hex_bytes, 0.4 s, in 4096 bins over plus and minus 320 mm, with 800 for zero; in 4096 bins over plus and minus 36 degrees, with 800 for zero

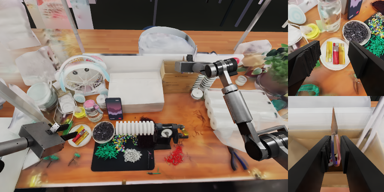R 238 551 585, -3 64 77, 100 1 4, 16. L -320 646 235, 40 76 52, 80 0 -60, 51. Camera 749, 3 83 56, 100 -3 0

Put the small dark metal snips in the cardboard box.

7A180B8497FF7F9803FAD8008008008008008004D1
